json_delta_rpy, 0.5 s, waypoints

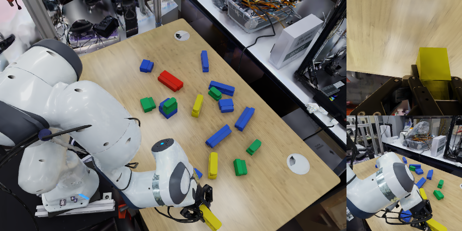R 402 -301 79, 24 -51 -82, 91 42 1, 32. Camera 244 -407 978, 19 50 -85, 94 -35 0

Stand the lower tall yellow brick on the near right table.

{"arm": {"position": {"x": 9.8, "y": -25.1, "z": -34.0}, "rotation": {"roll": -9.9, "pitch": -4.0, "yaw": -10.7}, "grip": 0.00}}
